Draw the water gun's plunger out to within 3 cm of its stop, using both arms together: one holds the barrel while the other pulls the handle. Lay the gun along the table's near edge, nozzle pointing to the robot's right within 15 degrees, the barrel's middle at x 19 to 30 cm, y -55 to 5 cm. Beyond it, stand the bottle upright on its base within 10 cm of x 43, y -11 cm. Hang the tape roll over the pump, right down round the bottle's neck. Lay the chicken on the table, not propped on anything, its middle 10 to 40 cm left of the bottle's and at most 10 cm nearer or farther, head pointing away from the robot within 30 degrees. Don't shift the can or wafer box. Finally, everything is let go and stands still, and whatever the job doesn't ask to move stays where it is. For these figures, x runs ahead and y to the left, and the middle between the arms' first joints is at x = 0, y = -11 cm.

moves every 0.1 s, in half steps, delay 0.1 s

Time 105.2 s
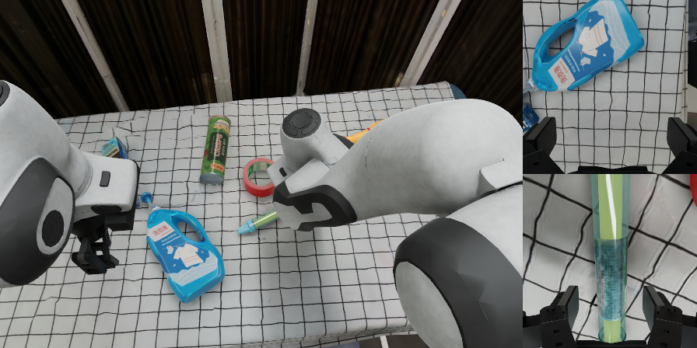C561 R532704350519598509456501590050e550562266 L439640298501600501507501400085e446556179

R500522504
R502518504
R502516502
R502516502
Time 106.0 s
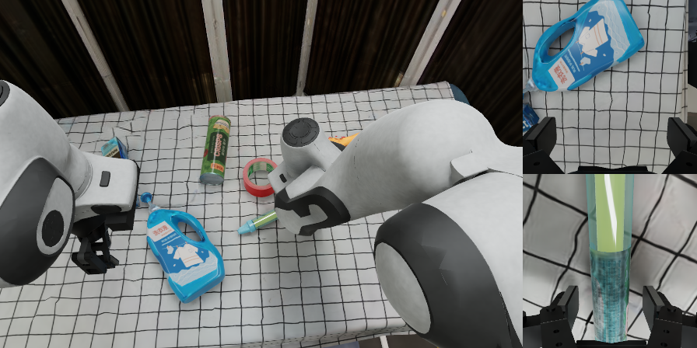C561 R533710350519598509455501589050e548565271 L439640298501600501507501400085e446556179

hold
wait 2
R500500500502500500460
R500500500502500500460
R502500498500500500460
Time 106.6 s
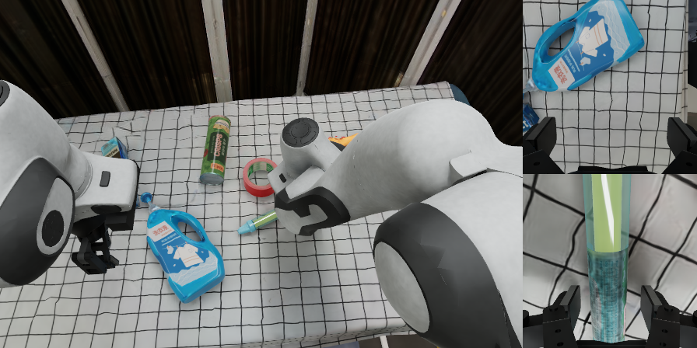C561 R532710351519598509455500589042e548565271 L439640298501600501507501400085e446556179

R500500498500500500462
R500498500500500500471
R500500500500500500473
R500500500500500500473
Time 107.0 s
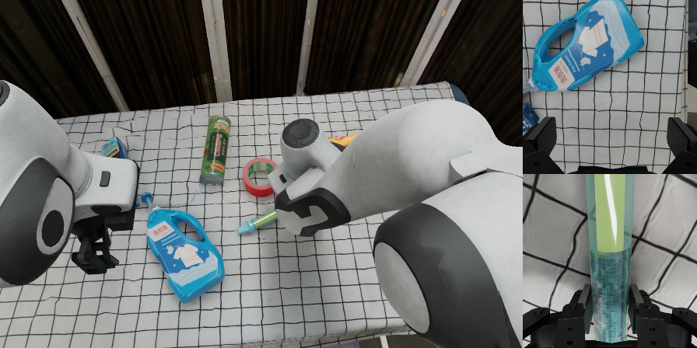C561 R533710351519598509455500589026e548565270 L439640298501600501507501400085e446556179

R500488500500502502473 L500500500500500500461
R500476498500504502490 L500500500500500500461
R502466496502510502490 L500500500500500500465
R501470492502514502490 L500500500500500500473
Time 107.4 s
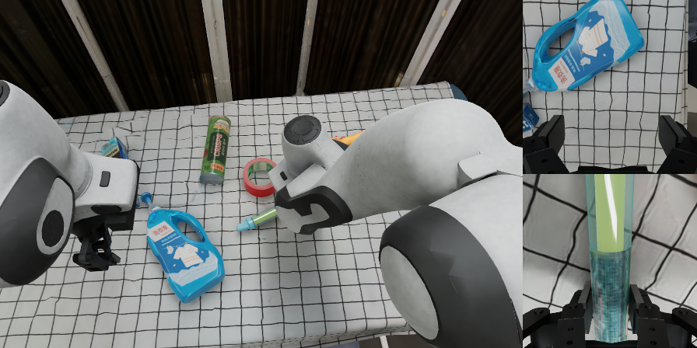C561 R533707351518598509458499591026e549564269 L439640298501600501507501400068e446556179

R501478492502514502490 L500500500500500500482
R501484494500512502490 L500500500500500500491
R500490498
R502492496502508502490
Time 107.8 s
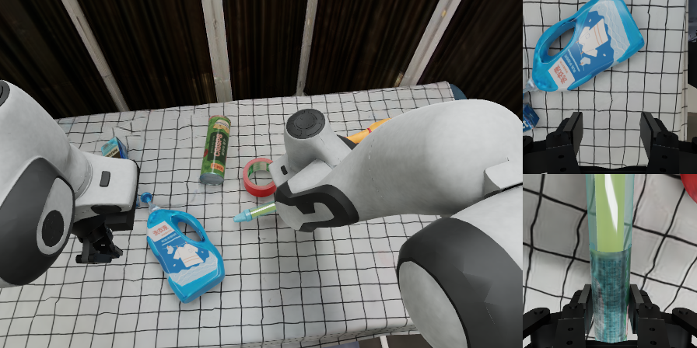C561 R533703350518598509466498594026e550561265 L439640298501600501507501400045e446556179

R503492494502514504490
R503488490502518504490
R503486490502518504490
R503492494502512502490
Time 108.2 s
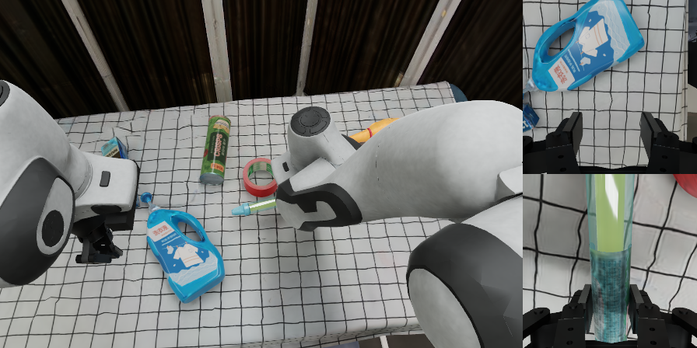C561 R533701349516598508476496597026e551560264 L439640298501600501507501400046e446556179

R500498496
hold
hold
hold
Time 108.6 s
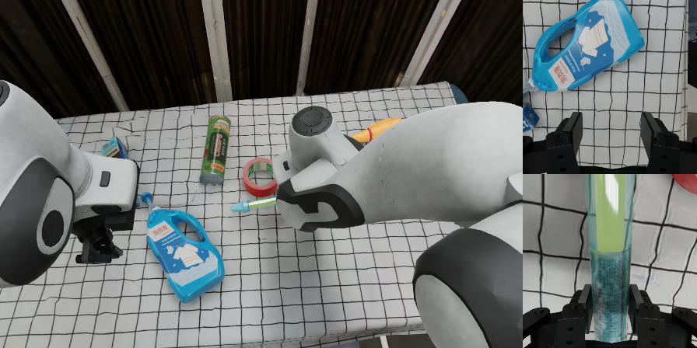C561 R533700348516598508479495598026e552559263 L439640298501600501507501400046e446556179

R505492492502516502490
R508484483503532506490
R508478475505536507490
R509478473505536507490
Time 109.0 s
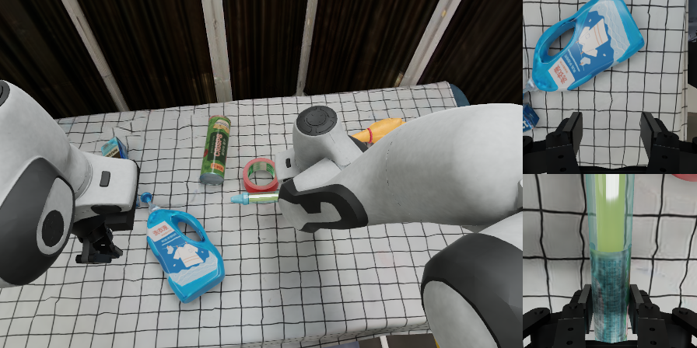C561 R535698346514599508495493600026e553558261 L439640298501600501507501400046e446556179

R506484474503536506490
R508486475503536508490
R508486475503536508490
R509488473503536506490
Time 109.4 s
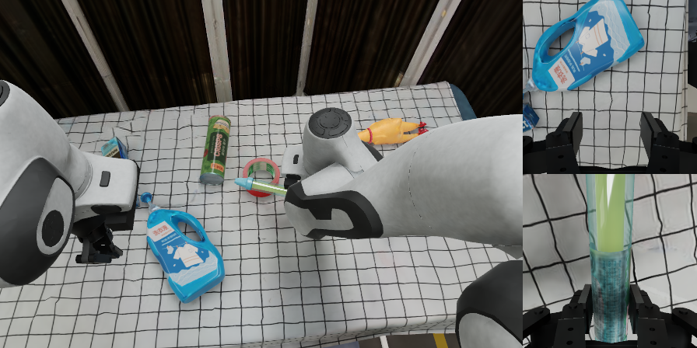C561 R536695341511599507523491597026e556555255 L439640298501600501507501400046e446556179

R507488473501536506490
R506488474501536506490
R508488475501536508490
R509490473501536506490
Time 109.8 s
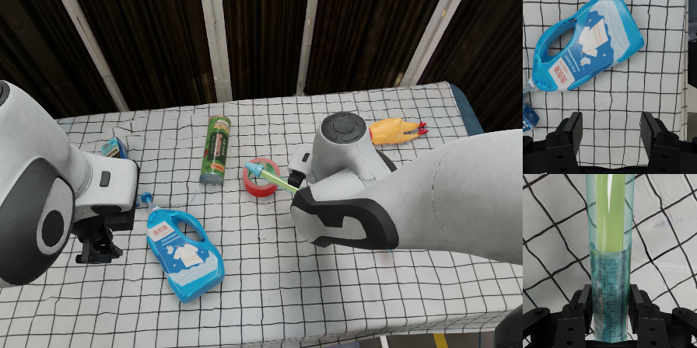C561 R538692336508600506549491587026e559552250 L439640298501600501507501400046e446556179

R509492473501538506490 L506504501
R508492475501538506490 L514508499
R508494475501536506490 L518512502500500498500
R510494475501536506490 L518512502
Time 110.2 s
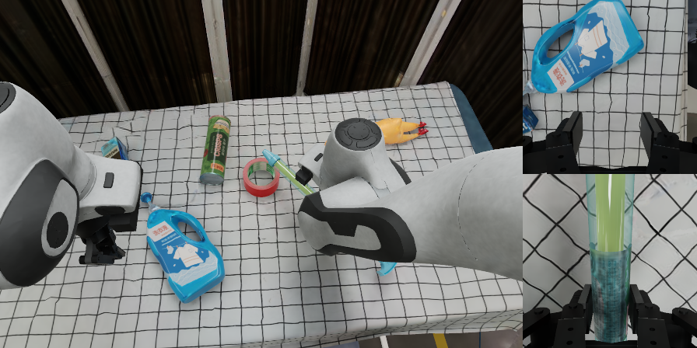C561 R540691330505600505572493569026e562551245 L440641298501600500506500400046e446555179

R508496475501536506490 L526518502500498496500
R510496475501536506490 L538526502
R510496475499536506490 L546532502500500496500
R510496475499538506490 L544530502500500496500
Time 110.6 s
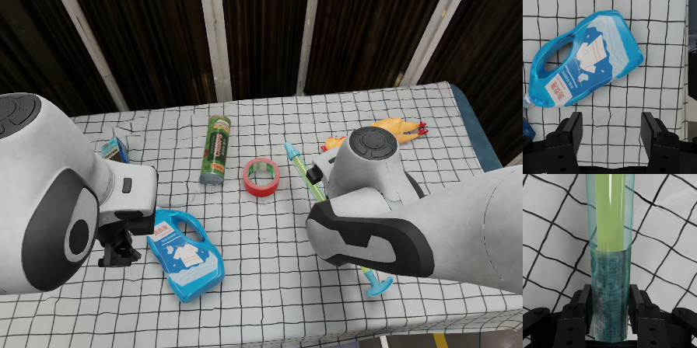C561 R542690325502600504588496547026e565549241 L446645298503600501507500400046e445555180

R510496477499538506490 L542528504501500494500
R510496477499536506490 L546530502500500496500
R510496475499536506490 L548534503501498494500
R510496477497536506490 L548534503
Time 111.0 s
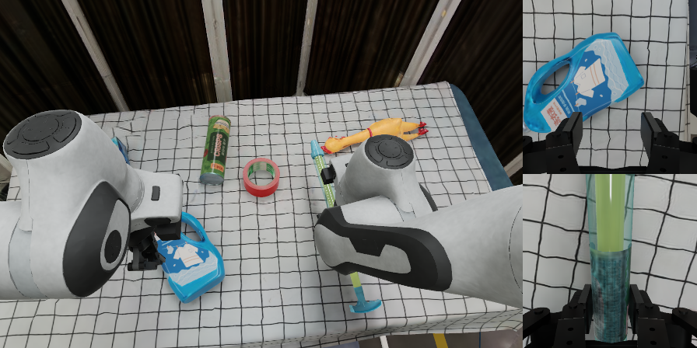C561 R545690320499600503598501520026e567548237 L455651298507600501507500400046e445554183

R508498477497536506490 L544532502502500496500
R508500477497538506490 L546530502500500496500
R508502477497538506490 L548532503501498494500
R510502477497536506490 L546532504501498494500
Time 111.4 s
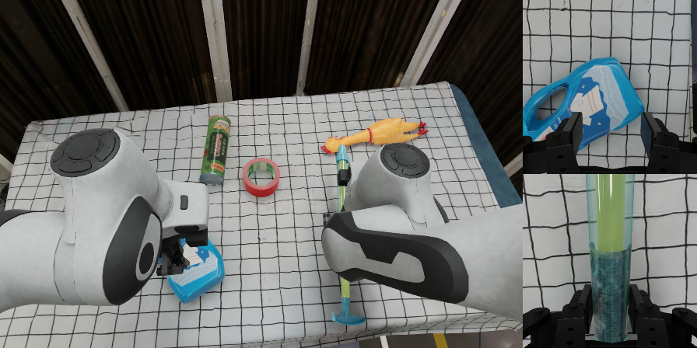C561 R547690316495600502600505492026e569548233 L464658298510599501507500400046e444552186

R508502479497536506490 L546534502
R508502479498536504490 L546532500500500496500
R508506479496536504490 L548532503501500494500
R508508479495536506490 L546532502501500494500
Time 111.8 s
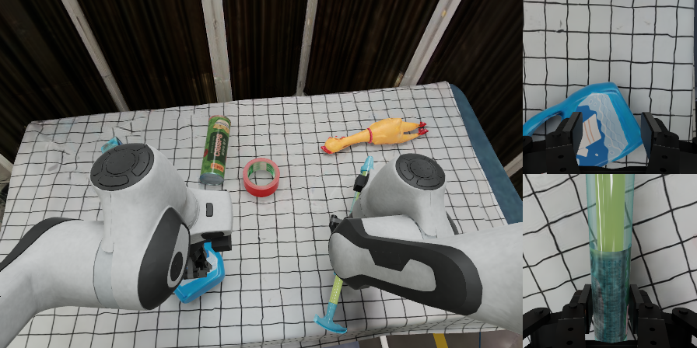C561 R549691311492600501593508465026e571548230 L474665298513599501508500400046e444551192

R508510483495536506490 L546532502500500496500
R508510483495536506490 L548532503500498496500
R506512482496538504490 L548532503501498494500
R505514484496538504490 L546532502
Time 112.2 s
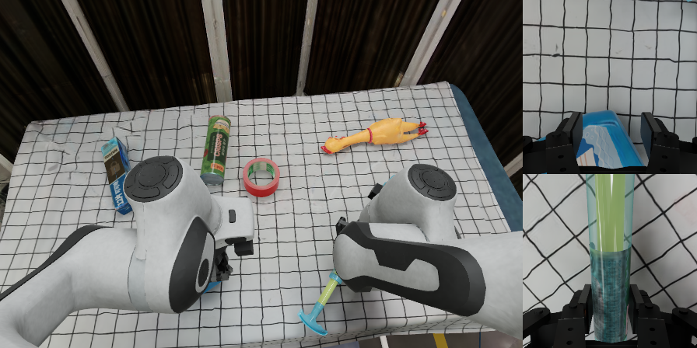C561 R550693307488599500579509440026e571548229 L483671298516599502508500400046e445549200

R505518486496536504490 L548530503501500494500
R505520490494536503490 L548530503
R505522494494536503490 L548532503501500494500
R503522494494536503490 L546532502
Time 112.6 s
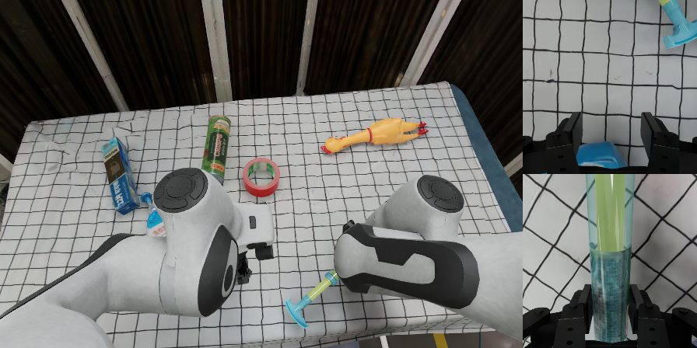C561 R552697304486599500559508420026e570548231 L492678298520598502508500400046e447548209

R500520496493536505490 L546530504501500494500
R501522494493536505490 L544528504
R498512500496520502490 L526516502
R498512502496516502490 L524514502500500496500
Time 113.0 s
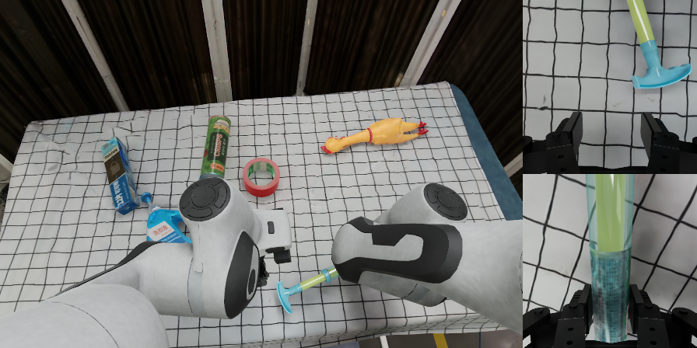C561 R552701302482598499537506407026e568548236 L501684299522597502508500400046e450548218

R498512504496522502490 L524512502
R500516500496522504490 L528520501
R500510502498512500490 L518514502
R498510502498512502490 L512506503
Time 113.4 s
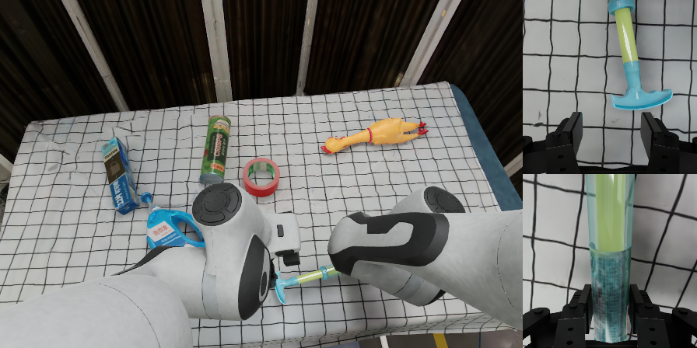C561 R552703302481598499524503403026e566549239 L505687299524597502508500400046e452548222

R500512502496516502490 L510502501500498498500
R500518502496516502490 L512506499
R497514506498512500490 L510506501
R498512504498508502490 L510506501
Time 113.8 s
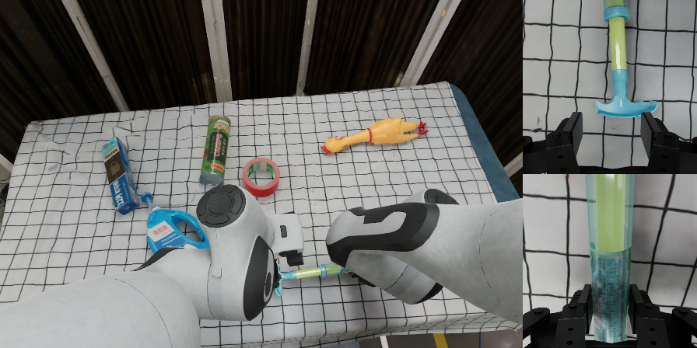C561 R553706302480598498513501401026e565550243 L507687299524597502509500400046e453548224

R498514500498506502490 L512506503500500498500
R500514502 L512508501
R498508504 L508506501
R496502504 L504502500
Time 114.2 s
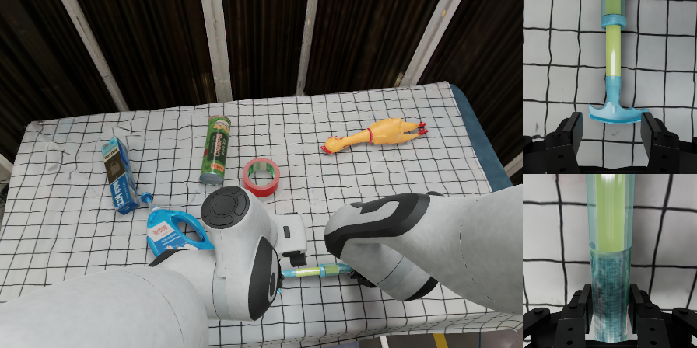C561 R553708302479598498509500400026e563551246 L508689299525597502509500400046e454549226

hold
hold
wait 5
L512520501
L522538502
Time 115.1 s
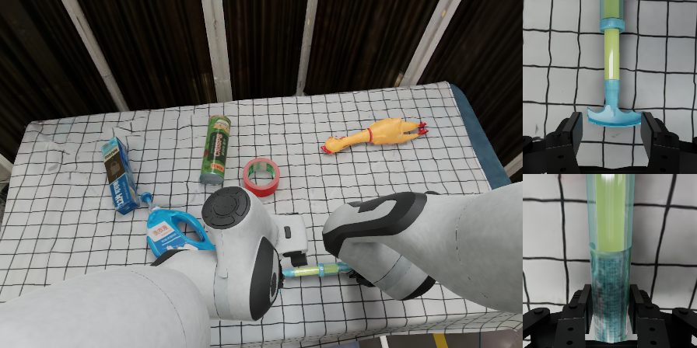C561 R552708302479598498509500400026e562551246 L509689299525597502509500400046e455549227

L528556503
L522552504
L516540503
L514530503
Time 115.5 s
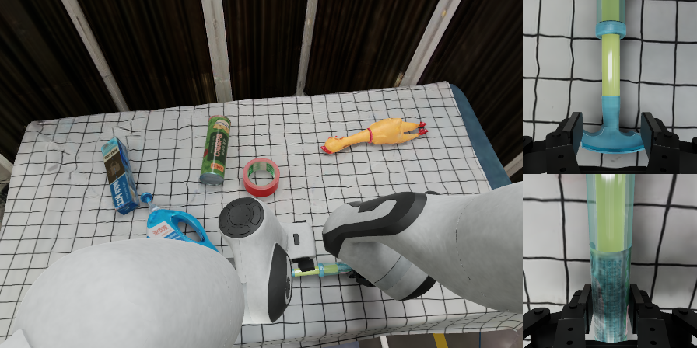C561 R552708302479598498509500400026e562551246 L513699299525597502509500400046e460552237

L512524501
L506514501
L502512500
L502510502
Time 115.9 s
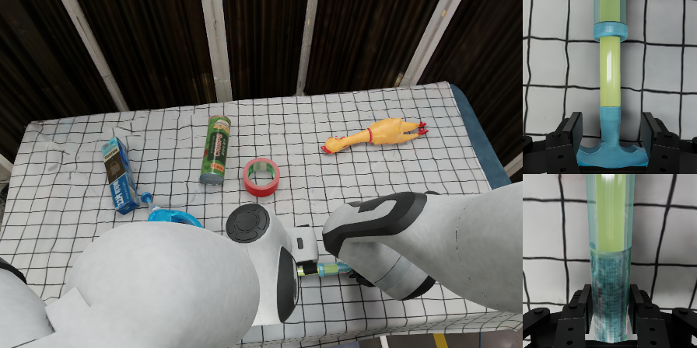C561 R552708302479598498509500400026e562551246 L515704299525597502509500400046e463555243

L502516502
L502516502
L502514502
L502512502
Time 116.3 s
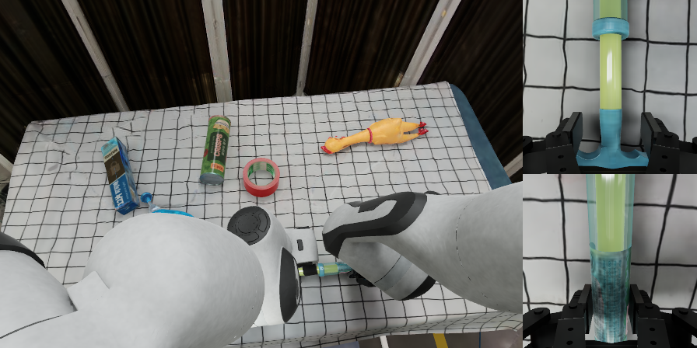C561 R552708302479598498509500400026e562551246 L515707299525597502509500400046e464556246

L502508502
hold
hold
hold
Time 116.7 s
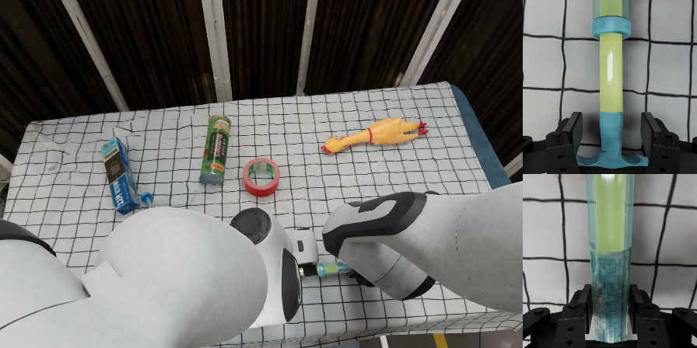C561 R552708302479598498509500400026e562551246 L516708299525597502509500400046e465557248

hold
L500498500500500498460
L500498500500500498460
L500500500500500500460
L500500500500500500466
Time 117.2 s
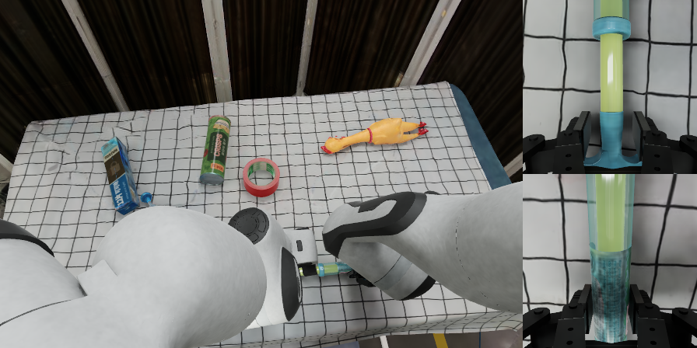C561 R552708302479598498509500400026e562551246 L516708299526597502509500400029e464557248

L500500498500500500475
L498500500500500500484
L498500500500500500484
R508500499 L494500497500500500484
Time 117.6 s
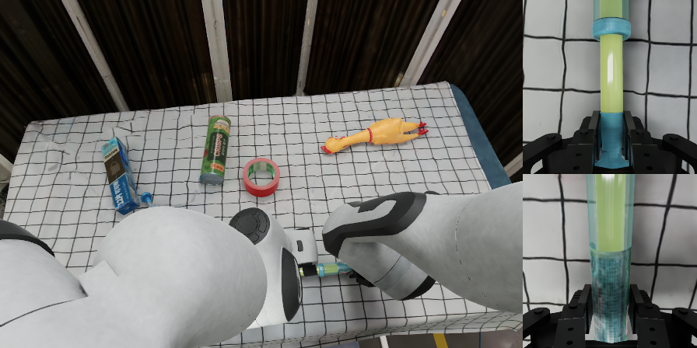C561 R552708302479598498509500400026e562551246 L516708299526597502509500400016e464557248

R516500496 L490500495
R535500491 L477502488
R551498489 L465502483
R559498488 L460500478
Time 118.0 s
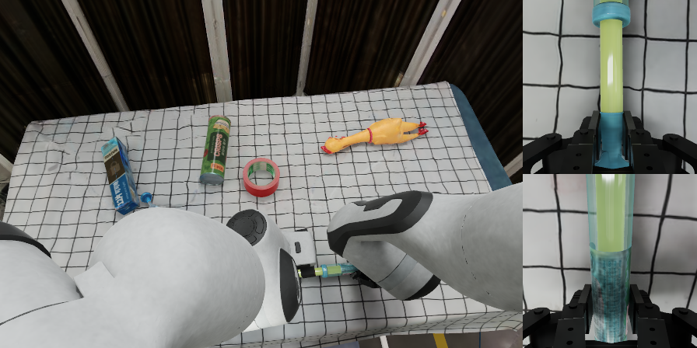C561 R555709301479598498509500400026e563551246 L514708298526597502509500400016e464557247

R557498487 L462500478
R557498487 L462500478
R560498486 L462502480
R559498488 L460500480
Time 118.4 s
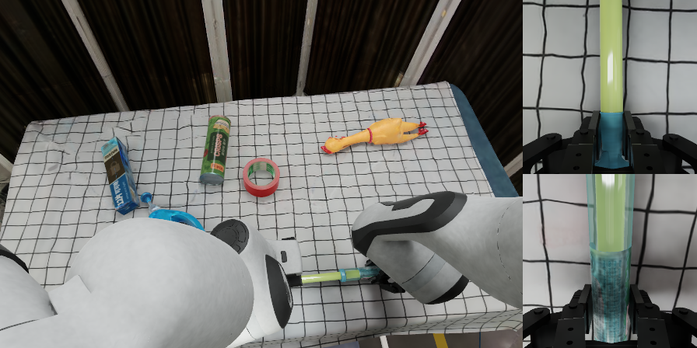C561 R566708299479598498509500400026e567550245 L508708294526597502509500400016e461555245

R558498485 L460500480
R555498487 L462500480
R551498487 L465500483
R537500491 L475502488
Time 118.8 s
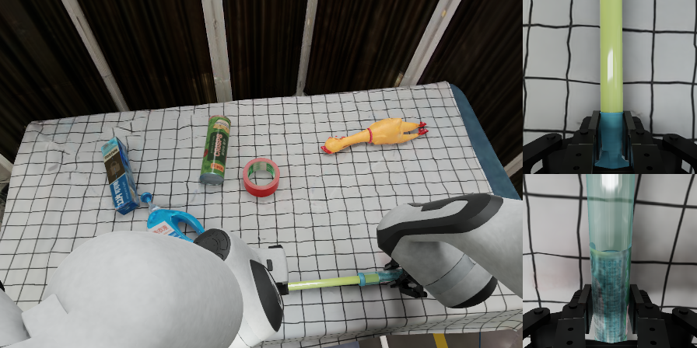C561 R577708296479598498509500400026e571550244 L501708290526597502508500400016e460554242

R529500493 L477502490
R527500494 L481502492
R529500493 L479502492
R525500494 L481502492
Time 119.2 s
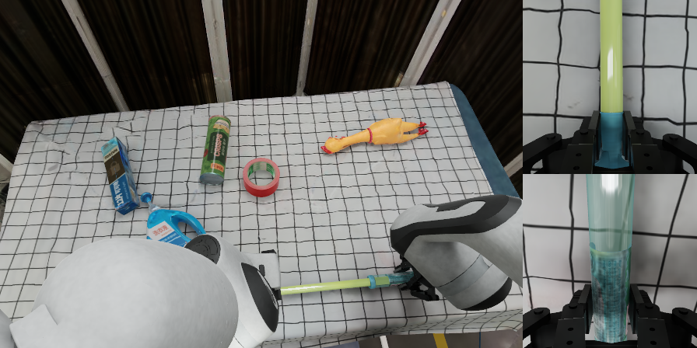C561 R582708295479598498509500400026e572550243 L498708288526597502508500400016e459553240

R516500498 L484502495
R516504498 L486504497
R518506498 L486506497
R518508498 L486508497
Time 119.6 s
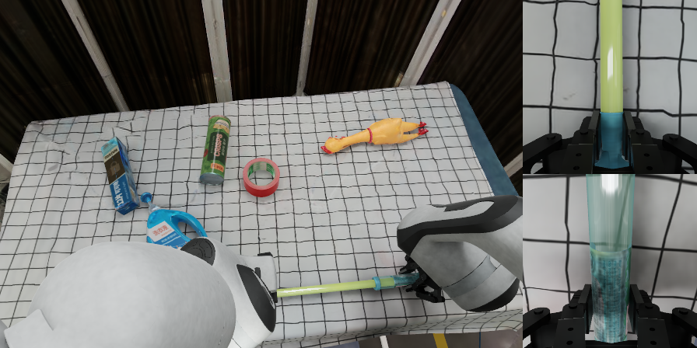C561 R584709294479598498509500400026e573550243 L496708287526596502508500400016e459553240

R512506499 L490508499
R508506499 L494508501
R506504501 L494506501
R504502500 L494504501
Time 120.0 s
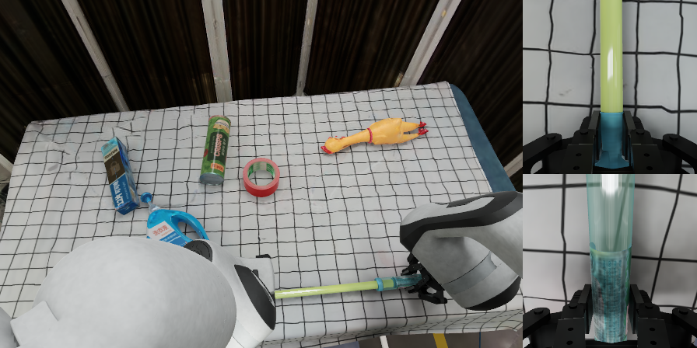C561 R586710294478598498509500400026e573550245 L496709286526596502508500400016e459553241

R504500500 L492502503
R506500501 L494502501
R506500501 L494502501
R504500500 L494502501
R504500498 L494502501
R504500498 L494502501
R504500498500500498518 L494502501500500502514
R504500498500500498518 L494502501500500502512
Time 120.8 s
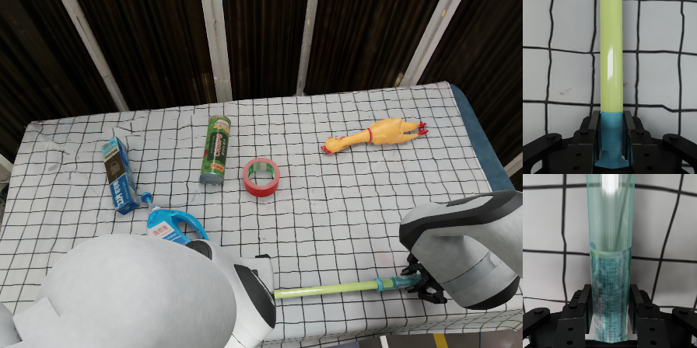C561 R586710294479598498509500400026e573551246 L495710286526596502508500400016e459553241

R504500498500500498518 L494502499500500502512
R498500498498500500512 L504500498
L508498501
L504498500
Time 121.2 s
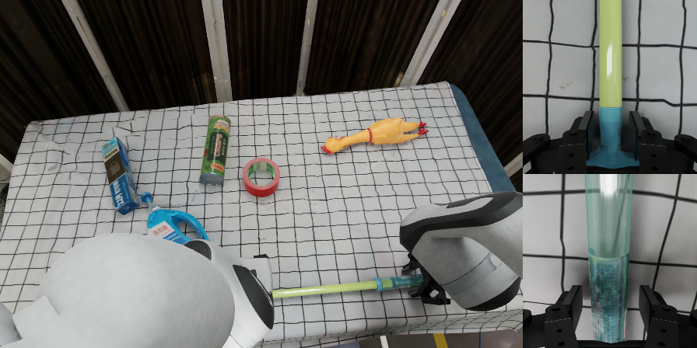C561 R587710294480598498509500400045e573551246 L494710286525597502508500400028e459553241

hold
R500490502 L498484498
R500480502 L496468500
R504466504 L492446501496490500500
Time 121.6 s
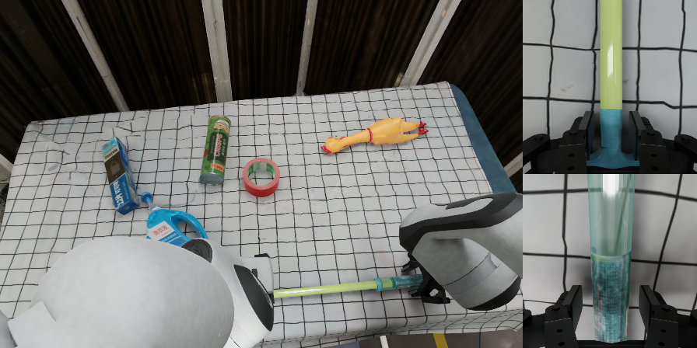C561 R586709294480598498509500400045e573550244 L495708287525597502508500400028e458553238

R505462507 L488438499492482499500
R507454515 L487448505490474501500
R506450521500498498500 L485462509488466501500
R506456541 L485474515486464503500
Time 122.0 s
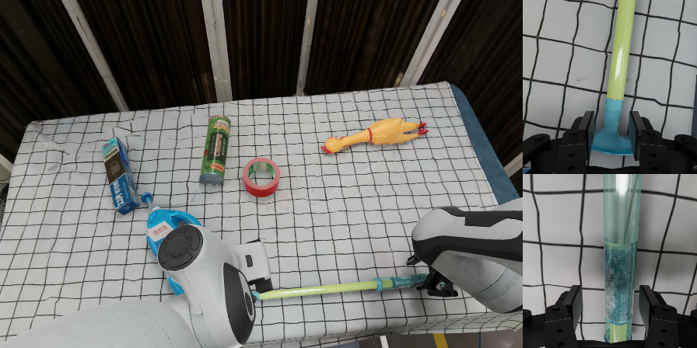C561 R587701297480598498509500400045e577548233 L493697287526597501525495403028e455548221

R505466555500498496500 L484472519486466503500
R504478567499496494500 L486470521488466503500
R504482567499496494500 L484474521488464501500
R504486567 L482478520488464503500
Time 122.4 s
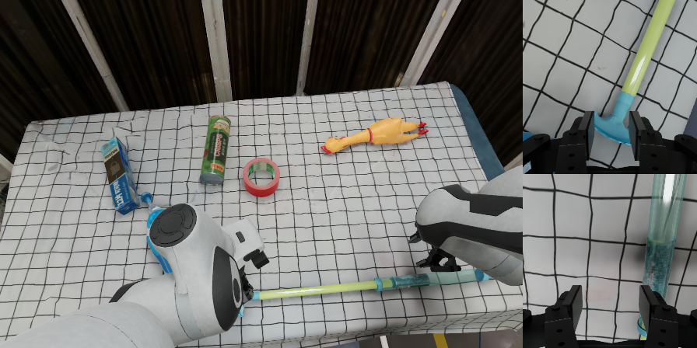C561 R588694309482598499511501401045e576548232 L489692291524597498549486414028e454548216

R506488569500498496500 L480478524488466503500
R500496544 L491486515492480503500
R498498544 L489490515492480501500
R501496552500498498500 L484492519490470503500
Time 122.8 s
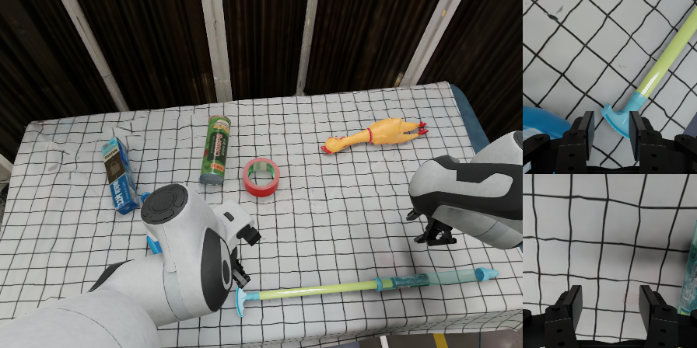C561 R588691320485599499513501401045e574549240 L486688295524597496567481428028e454548215

R503496549 L484492519492480501500
R499498548498498498500 L488494521492480501500
R501496550500498496500 L486496521490470503500
R502494546 L486496519494480503500
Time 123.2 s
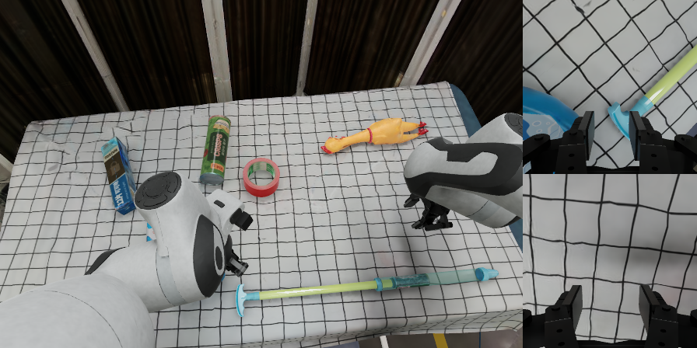C561 R589690330486599499514501401045e573551246 L483687299523597494579478444028e454548217

R497498548 L486496519492480503500
R503498553498498498500 L486496521490470503500
R501494548 L486498519492480503500
R499496548498498498500 L486498523492480503500
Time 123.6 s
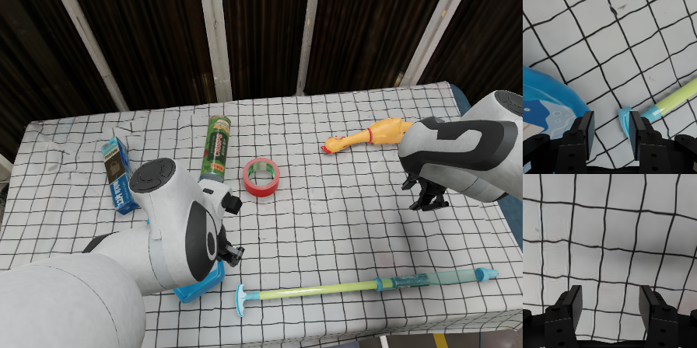C561 R589689341488599499516501401045e571553253 L480686303522597492589477460028e453548220

R501496550500498496500 L484498521489470505500
R502494546 L486498519494480503500
R499496548 L486498521494480501500
R503496553500498496500 L486498521492470503500
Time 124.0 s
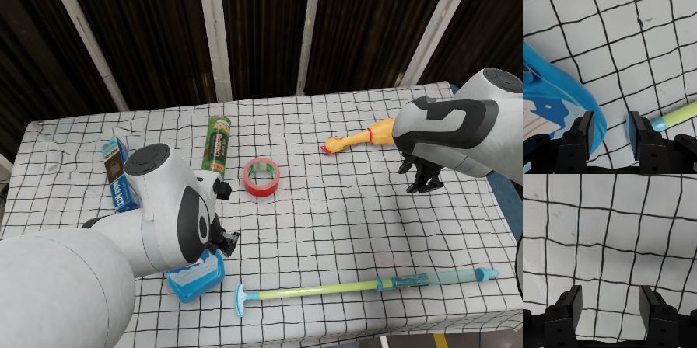C561 R589687350490599499517501401045e569556259 L477686307522597490595477477028e452548224

R504494547 L486498519494480503500
R500496546 L486498521492480503500
R503494551498498496500 L484498523489468505500
R504492547 L484498519494480503500
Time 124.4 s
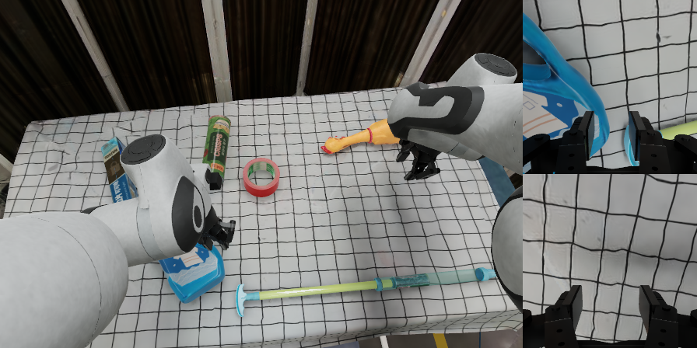C561 R589686360492600500518502402045e568558264 L474686310521597489598478497028e450549227

R501496548 L486498521494480503500
R503496553498498496500 L486498521489470505500
R504492547 L486498519492480503500
R499494548 L484496523492480503500
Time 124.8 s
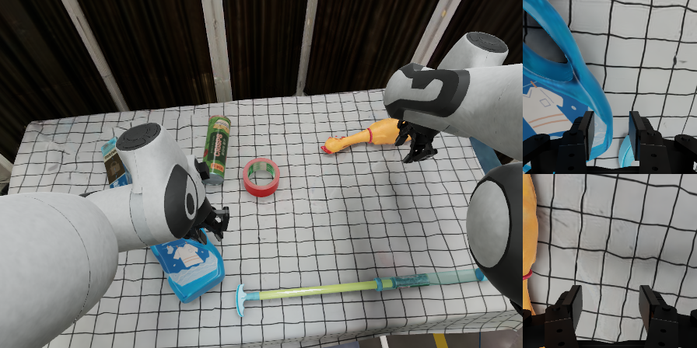C561 R589684371494600500520501402045e567562271 L471685314520597487597482516028e449549231

R503494551500498496500 L484496521491470505500
R504494547 L486496517493480505500
R501496548 L486498521493480505500
R503494551498498498500 L484498523491470507500
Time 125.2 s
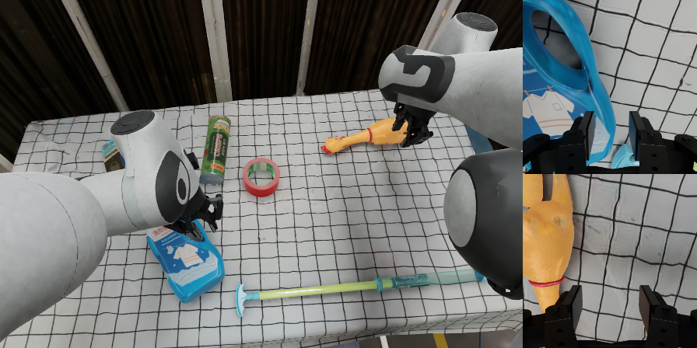C561 R589682380496600500521501402045e566567277 L468685318520597485593486533028e447550235

R504492547 L486496519494480503500
R500496540498498498500 L486496519494482503500
R503498534500498496500 L488498517493478505500
R504494543 L486498519493478505500
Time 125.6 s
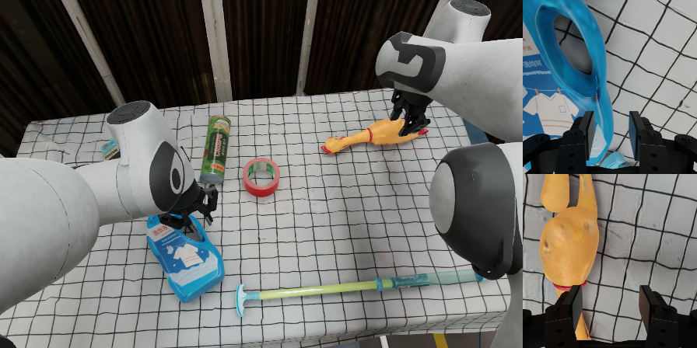C561 R589681389497600500523500403045e566571281 L465684322519597484586491550028e445551238

R503496536 L486498519494480503500
R502498526 L487498515494482503500
R504498522500500498500 L491496513494486503500
R502498518 L495498512496488504500
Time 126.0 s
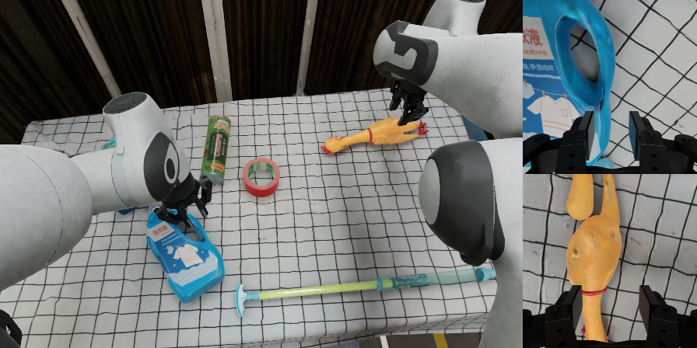C561 R589679396499600500523500403045e566575285 L462684325519597482578496562028e443552241

R501502512 L495498510498492502500
R501502512 L495500508498494502500
R503500512498498498500 L495498508498492502500
R502498516 L495500508498492502500
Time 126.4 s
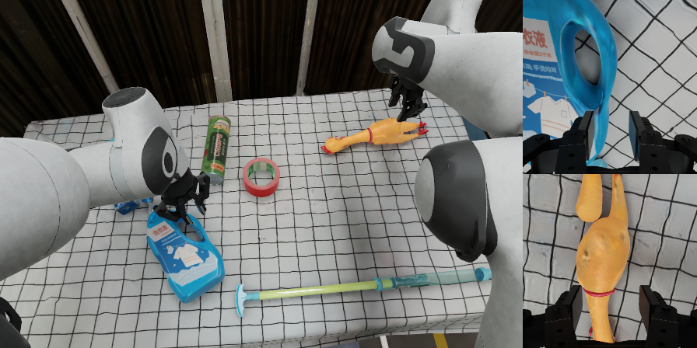C561 R589679398499600500524500403045e566577287 L461684327518597482574499567028e443552242

R503500512 L497498506
R503502506
R502504500
hold
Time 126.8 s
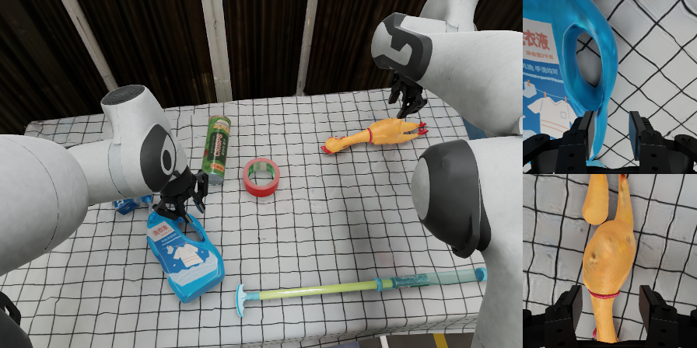C561 R590678400500600500524500403045e567579288 L461683327518597481572500569028e442552243

hold
hold
hold
hold
